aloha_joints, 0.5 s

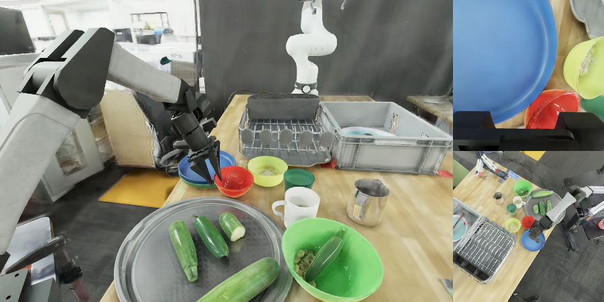R joints 36 138 108 -49 22 -27, 423 206 54, 37 -20 -91, 79 -45 42, 29. Camera 242 -279 405, 37 81 -46, 90 -43 -5
[0.631, 2.403, 1.880, -0.847, 0.391, -0.466, 0.39]

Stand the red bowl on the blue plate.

[0.624, 2.430, 1.884, -0.832, 0.388, -0.459, 0.38]
